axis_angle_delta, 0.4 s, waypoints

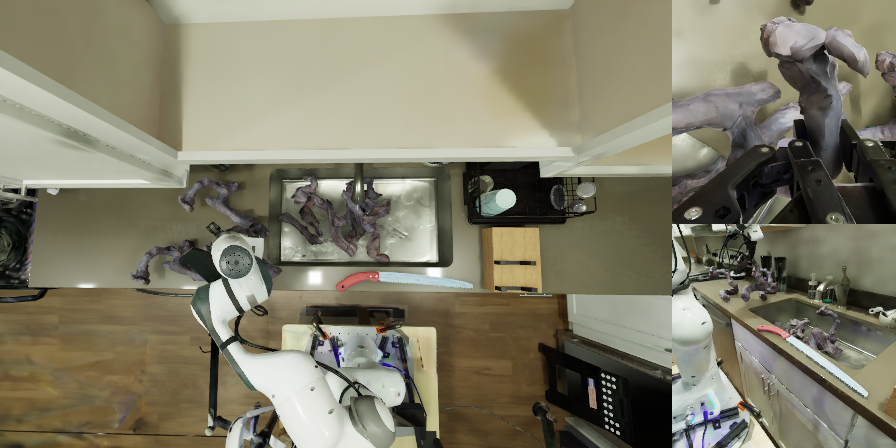R 446 460 250, 18 48 -86, 67 58 46, 26. Camera 420 54 1150, 9 6 -99, 5 -100 -6

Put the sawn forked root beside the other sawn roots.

position: -0.4 8.0 -0.7; rotation: 0.30 -0.10 0.95 4.9; gripper: 0.0
